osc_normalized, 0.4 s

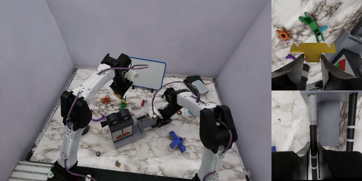R 300 -114 55, -31 56 -77, 88 48 0, 15. L 411 122 162, 22 -17 -96, -60 -80 0, 37. Camera -77 5 810, 63 4 -78, 9 -100 3

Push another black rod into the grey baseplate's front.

[0.010, -0.007, -0.001, 0.006, 0.000, 0.016, 1.00, 0.000, 0.000, 0.000, 0.000, 0.000, 0.000, 0.53]
